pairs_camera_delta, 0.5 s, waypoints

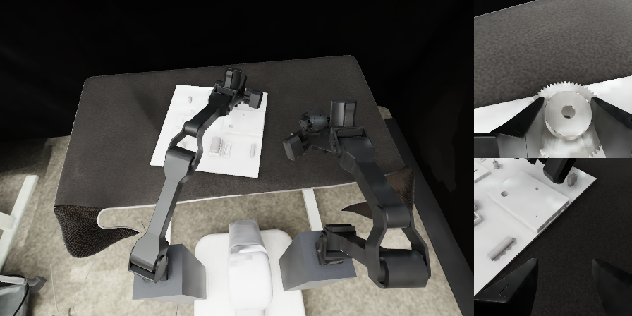R 189 -79 811, -38 -25 89, 85 -47 23, 38. L 23 -263 1065, 31 -38 87, 93 31 -19, 29. Camera 841, -2 -49 -87

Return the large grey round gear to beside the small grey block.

R: position x=+0 y=+0 z=+0 rotation rx=+0.0 ry=+0.1 rz=+0.1 grip=+1 | L: position x=-2 y=-1 z=+3 rotation rx=+0.2 ry=+0.0 rz=-0.5 grip=-11
